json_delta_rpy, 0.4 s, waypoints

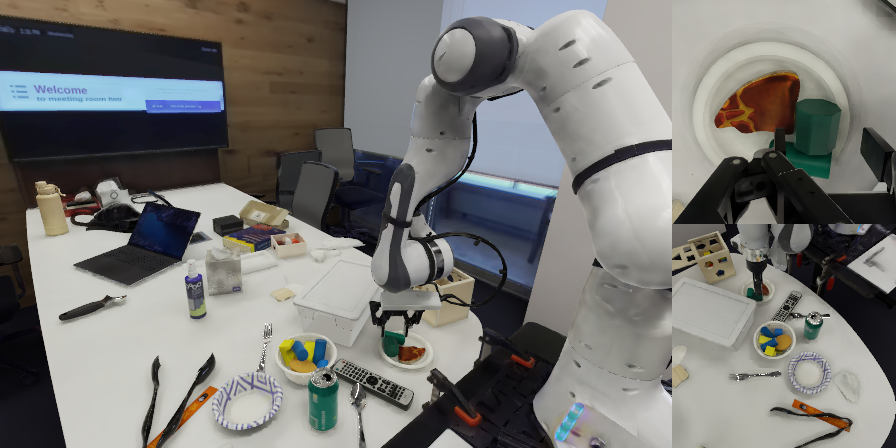R 431 -60 77, 3 -4 -100, 63 77 -1, 58. Camera -35 572 662, 70 -62 -34, -66 -75 2

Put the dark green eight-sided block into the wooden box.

{"arm": {"position": {"x": 6.2, "y": -1.9, "z": -47.4}, "rotation": {"roll": -0.1, "pitch": 0.0, "yaw": 0.3}, "grip": 0.66}}
